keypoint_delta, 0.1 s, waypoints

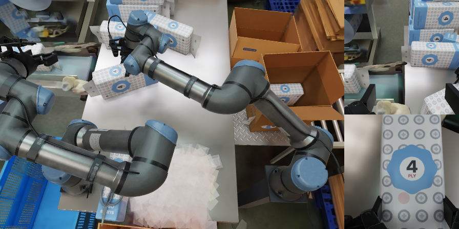R -247 946 720, -35 93 -14, -37 0 93, 74. L -483 667 591, 4 52 85, 100 1 -5, 88. Camera 1415, -1 90 44, 100 1 0

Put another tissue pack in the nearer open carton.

R499481500485500536515500461
